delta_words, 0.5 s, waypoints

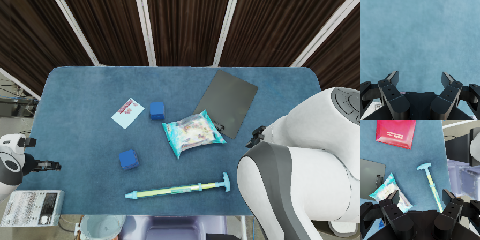R 198 544 104, -10 100 -2, -24 -4 -97, 78. L -494 755 111, 9 100 4, 99 -9 6, 79. Camera 831, 1 92 38, 100 -1 0

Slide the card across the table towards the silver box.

R left 42 down 44 away 15 tipnear 3 cw 15 tipleft 6 close 1 L right 69 away 66 tipaway 1 ccw 6 tipright 9 close 1
